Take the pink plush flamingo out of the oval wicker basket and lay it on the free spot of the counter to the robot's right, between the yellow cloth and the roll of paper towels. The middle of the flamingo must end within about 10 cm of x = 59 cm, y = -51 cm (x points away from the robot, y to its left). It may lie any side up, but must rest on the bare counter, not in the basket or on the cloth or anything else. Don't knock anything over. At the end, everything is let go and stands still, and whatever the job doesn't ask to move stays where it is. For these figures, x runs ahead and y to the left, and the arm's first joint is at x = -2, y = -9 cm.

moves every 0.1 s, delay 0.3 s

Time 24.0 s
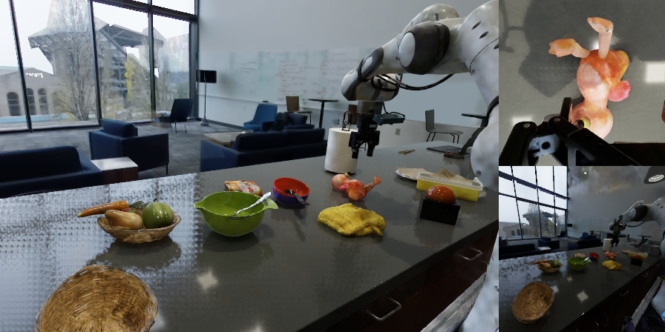C516 R614571537500600498416499446087e608478420

hold
hold
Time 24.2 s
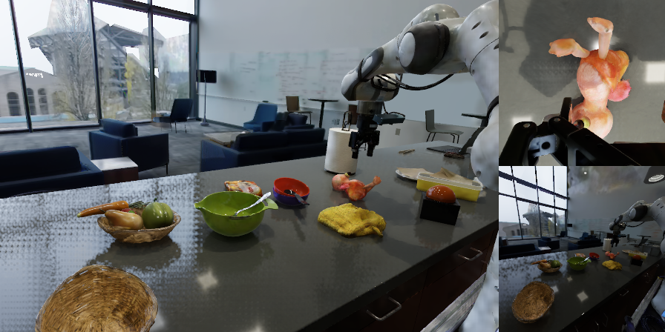C516 R614571537500600498416499446087e608478420

done
